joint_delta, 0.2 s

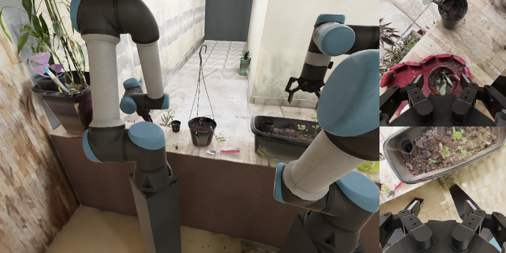R joints -204 -117 116 -88 -91 18, 300 -196 355, -2 -1 -100, -34 -94 1, 85. L joints -219 -67 137 -168 -103 60, 386 517 63, 19 -17 -97, -69 -72 0, 72. Camera -499 12 712, 80 25 -55, 29 -96 0

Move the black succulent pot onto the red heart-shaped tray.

L512445507530489468501
